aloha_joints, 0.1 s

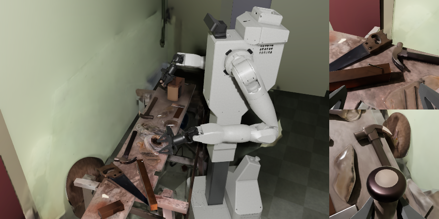R joints 37 -31 -30 130 14 -38 60, 360 -406 200, 56 24 -79, 65 -73 24, 26. L joints -30 4 3 -125 5 26 1, 452 247 158, 93 -2 -36, -2 -100 0, 89. Camera 575 1577 1328, -9 -82 -56, -99 11 0
[-0.528, 0.078, 0.055, -2.177, 0.089, 0.448, 0.013, 0.99, 0.639, -0.539, -0.519, 2.269, 0.248, -0.667, 1.052, 0.29]

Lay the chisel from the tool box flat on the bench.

[-0.528, 0.078, 0.055, -2.177, 0.089, 0.448, 0.013, 0.99, 0.533, -0.827, -0.230, 2.189, 0.460, -0.821, 1.092, 0.00]
